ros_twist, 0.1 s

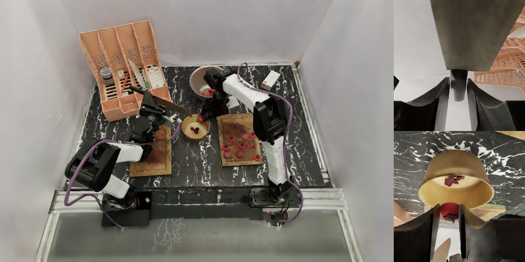R 346 -31 101, -6 17 -98, -96 -28 1, 26. L 380 209 225, 99 -16 4, 9 30 -95, 22. Camera -203 23 971, 48 -1 -88, -4 -100 -1

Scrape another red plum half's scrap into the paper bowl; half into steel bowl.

right_twist: {linear: {x: -0.011, y: 0.038, z: -0.002}, angular: {x: 0.07, y: 0.02, z: -0.01}}
right_gripper: {position: 0.023}
left_twist: {linear: {x: 0.000, y: 0.000, z: 0.000}, angular: {x: 0.00, y: 0.00, z: 0.00}}
left_gripper: {position: 0.000}
